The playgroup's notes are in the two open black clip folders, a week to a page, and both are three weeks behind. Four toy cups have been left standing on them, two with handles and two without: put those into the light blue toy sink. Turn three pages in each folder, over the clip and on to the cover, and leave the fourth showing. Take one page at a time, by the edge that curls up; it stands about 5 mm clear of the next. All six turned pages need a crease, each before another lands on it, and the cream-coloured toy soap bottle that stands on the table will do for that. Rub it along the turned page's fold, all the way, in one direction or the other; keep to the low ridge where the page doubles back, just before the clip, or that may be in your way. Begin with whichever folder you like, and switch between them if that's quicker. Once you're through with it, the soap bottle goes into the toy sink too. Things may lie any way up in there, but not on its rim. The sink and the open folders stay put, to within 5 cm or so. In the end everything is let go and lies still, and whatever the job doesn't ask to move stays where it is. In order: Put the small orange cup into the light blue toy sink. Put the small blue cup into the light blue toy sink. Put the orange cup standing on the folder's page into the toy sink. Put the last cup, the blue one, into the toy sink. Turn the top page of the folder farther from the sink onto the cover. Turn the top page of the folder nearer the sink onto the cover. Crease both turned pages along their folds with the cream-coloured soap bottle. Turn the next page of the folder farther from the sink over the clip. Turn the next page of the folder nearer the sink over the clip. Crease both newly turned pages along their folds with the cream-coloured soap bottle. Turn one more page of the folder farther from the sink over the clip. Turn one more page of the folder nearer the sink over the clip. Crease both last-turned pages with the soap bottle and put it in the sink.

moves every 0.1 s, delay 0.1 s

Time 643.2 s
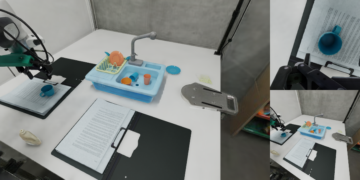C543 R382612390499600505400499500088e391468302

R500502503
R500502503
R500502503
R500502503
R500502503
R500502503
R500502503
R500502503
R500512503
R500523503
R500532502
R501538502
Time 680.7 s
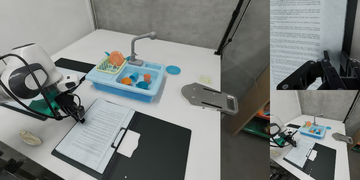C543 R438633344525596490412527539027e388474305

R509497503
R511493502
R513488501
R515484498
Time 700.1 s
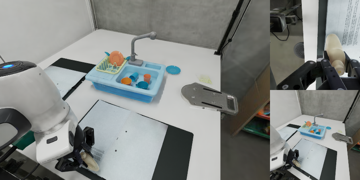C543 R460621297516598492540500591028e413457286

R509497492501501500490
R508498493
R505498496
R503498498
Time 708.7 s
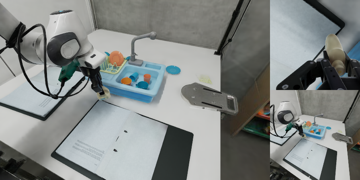C543 R458617374517598504480499598028e406471302

R460505509499479500490
R457505511499477500490
R463505509499480500490
R460505511500479500490
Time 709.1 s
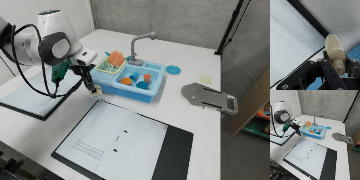C543 R447617378516598508461499592028e404470302

R458506512500477499490
R464506509500480499490
R460507510499479500490
R458507512499477500490
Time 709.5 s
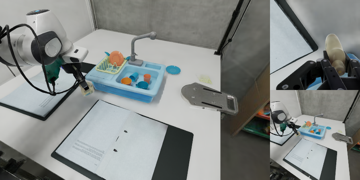C543 R436617383514598511444499583028e402470302

R464507511499480500490
R462507514500479500490
R460507516500477499490
R466508515500480499490
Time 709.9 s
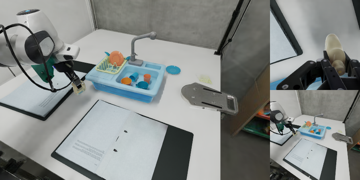C543 R426617386512598513429499570028e400470302

R464509517500480499490
R465510518500480499490
R466511519500481499490
R475512515499486500490
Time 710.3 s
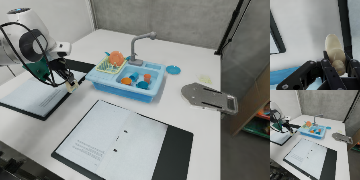C543 R416616390509598516417499556028e399470302

R479514514499488500490
R482516513499488499490
R482517512499489499490
R483517511498490500490
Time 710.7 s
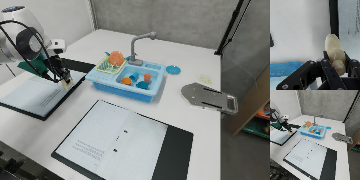C543 R410615393508598518411499546028e398470303

R484517510498491500490
R486517510498492500490
R487517509498493500490
R487517508498493500490
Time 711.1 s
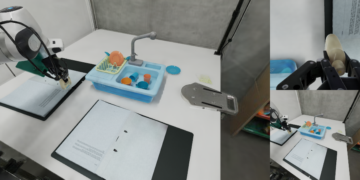C543 R406616395506598519408498540028e398471303

R488517507498493500490
R491516506498494500490
R493516505498496500490
R495516504498497500490
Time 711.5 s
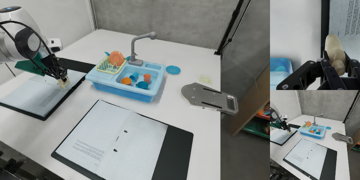C543 R404616396506598519407498536028e397472304

R495516503498497500490
R495516503498497500490
R495516503498498500490
R496515503
R498511503
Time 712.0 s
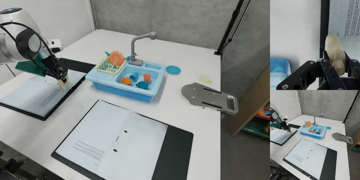C543 R403619396505598518406499534028e397473305

R499506502
hold
R499497500
R499496499
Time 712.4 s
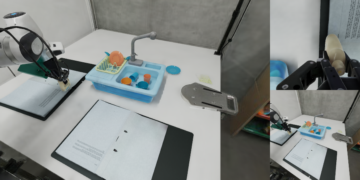C543 R403621397505598518406499534028e397476306

R499496498
R499497498
R499497497
R500497497
R500497497
R500497497
R500497497
R500498497
R501499497
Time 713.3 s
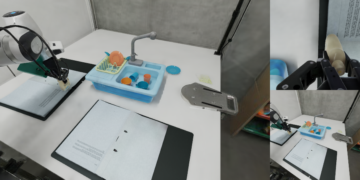C543 R403620398505598518406499534028e397475306

R501500497
R501500497
hold
hold
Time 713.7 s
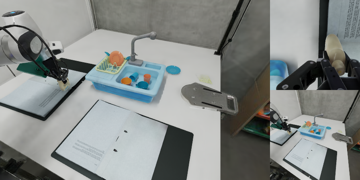C543 R403620397505598517406499534028e397475306

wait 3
R500507501
R500514501
R500516502
R500518503
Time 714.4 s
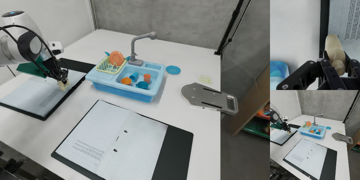C543 R403621396506598517406500534028e397475306

R500518505
R500518506
R494516510
R487513513
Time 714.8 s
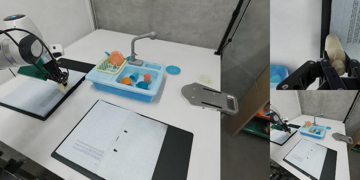C543 R403623395506599516406500534028e397476307

R481511516
R478509519
R478509520
R479510519
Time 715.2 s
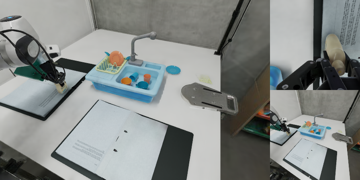C543 R398624396505598517405499533028e394477307

R480510519
R480511518
R480511518
R480510517
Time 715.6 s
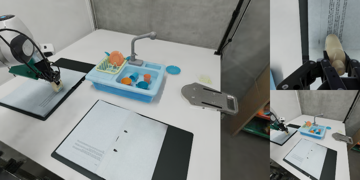C543 R391624398505598518405499532028e391478308

R480510517
R480510517
R480511518
R480511518
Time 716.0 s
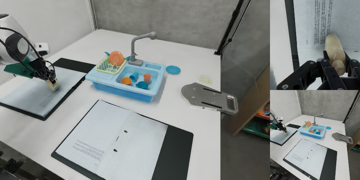C543 R384623401505598518405499532028e387479309

R480511518
R480511518
R480511517
R480511517
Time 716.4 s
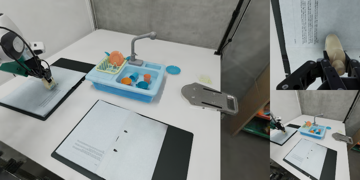C543 R377623403505598518405499532028e383481309

R479511517
R479511518
R479511518
R479511518
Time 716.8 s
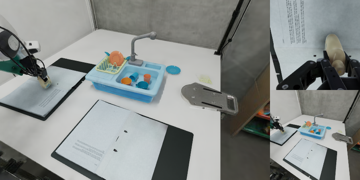C543 R371623405505598518405499532028e381482310

R480512518
R480512518
R480512518
R479512517
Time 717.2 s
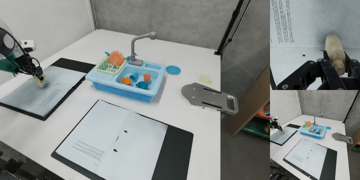C543 R365623408505598518405499532028e377484310

R479512517
R479512517
R479512518
R479512518
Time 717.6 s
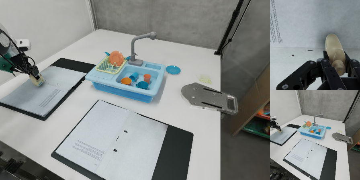C543 R358623410505598518405499532028e374486311

R479512518
R480512518
R480512518
R480512518
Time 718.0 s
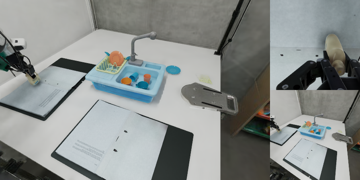C543 R351623412505598518405499532028e372489311

R479512518
R479512517
R479512517
R479512517
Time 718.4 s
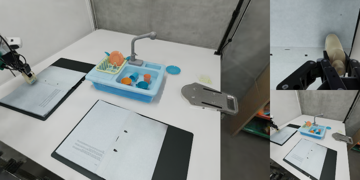C543 R345623415505598518405499532028e369492311

R479512518
R480513518
R482507517
R485502516
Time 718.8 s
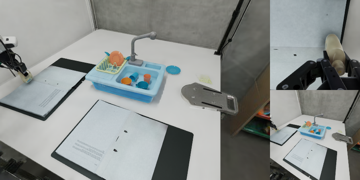C543 R338623417505598517405499532028e366495312

R492489514
R497478511
R501482508
R503488505
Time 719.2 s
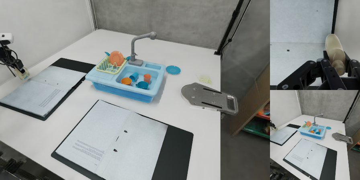C543 R334619420505598518405499532028e365496311

R503497502
R503503501
R504506500
R503506500
